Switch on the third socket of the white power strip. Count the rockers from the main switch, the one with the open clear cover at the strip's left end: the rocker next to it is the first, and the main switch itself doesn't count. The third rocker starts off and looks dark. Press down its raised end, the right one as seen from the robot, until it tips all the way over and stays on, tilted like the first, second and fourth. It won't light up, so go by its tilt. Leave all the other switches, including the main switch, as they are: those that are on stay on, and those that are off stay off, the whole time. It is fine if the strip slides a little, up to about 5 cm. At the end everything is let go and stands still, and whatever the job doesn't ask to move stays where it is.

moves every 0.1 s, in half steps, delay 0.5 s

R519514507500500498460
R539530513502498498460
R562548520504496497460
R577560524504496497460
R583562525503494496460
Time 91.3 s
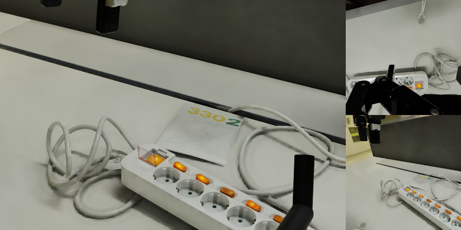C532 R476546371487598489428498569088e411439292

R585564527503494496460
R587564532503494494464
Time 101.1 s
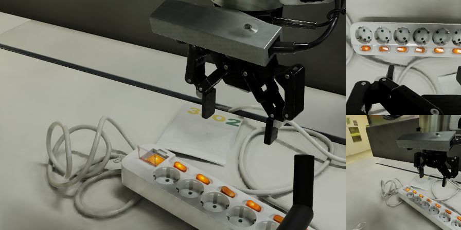C532 R521587386500600499421500561088e442457326

hold
hold
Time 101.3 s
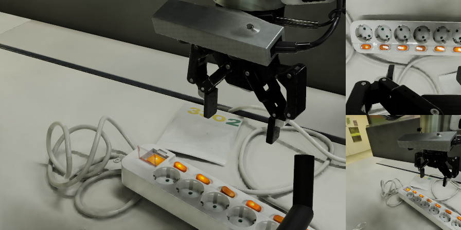C532 R521587387500600500421500561088e443457326

hold
hold
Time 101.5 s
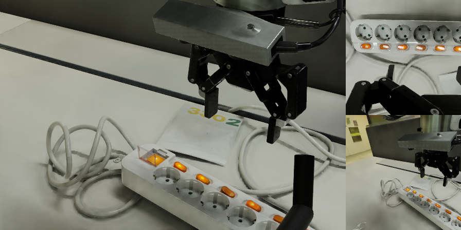C532 R521588387500600500421500561088e443457327

hold
hold
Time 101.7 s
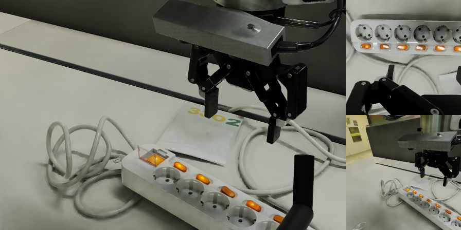C532 R521588387500600500421500561088e443457327

hold
hold
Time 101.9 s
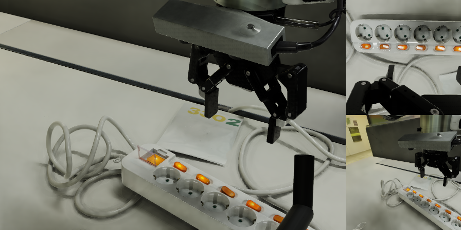C532 R521588387500600500421500561088e443457327

hold
hold
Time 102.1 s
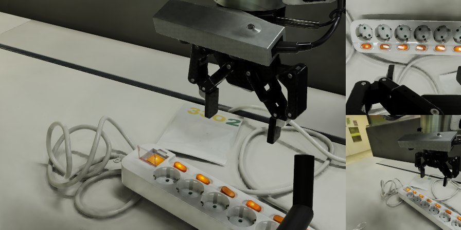C532 R521588387500600500421500561088e443457327

done
